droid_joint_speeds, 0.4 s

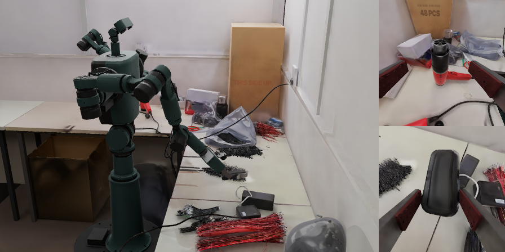R joints 7 61 110 98 -19 -30 -37, 522 -287 122, 63 25 -74, 39 -92 2, 49. L joints 31 -77 40 -122 -26 -48 -37, 62 719 258, 90 15 -41, 17 -99 0, 85. Camera 519 -1713 847, -10 93 -34, 99 10 0

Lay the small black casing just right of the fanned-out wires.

[-0.38, 0.17, -0.02, 0.11, -0.12, -0.47, 0.05, 0.92, 0.00, 0.00, 0.00, 0.00, 0.00, 0.00, 0.00, 0.00]
